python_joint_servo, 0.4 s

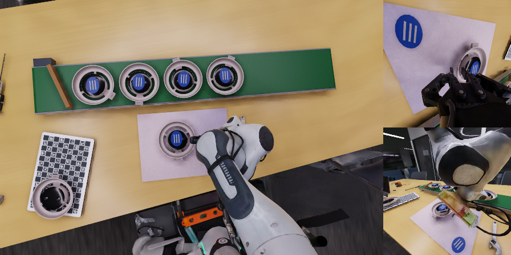R joints -10 5 10 -144 45 142 -35, 451 72 36, 2 45 -89, 6 89 45, 32. Camera 459 171 893, 5 -10 -99, -8 -99 9
arm.servo_j([-0.178, 0.081, 0.177, -2.521, 0.785, 2.473, -0.608])
arm.gripper.move(0.032)

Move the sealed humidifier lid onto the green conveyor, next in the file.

arm.servo_j([-0.174, 0.079, 0.176, -2.516, 0.801, 2.470, -0.619])
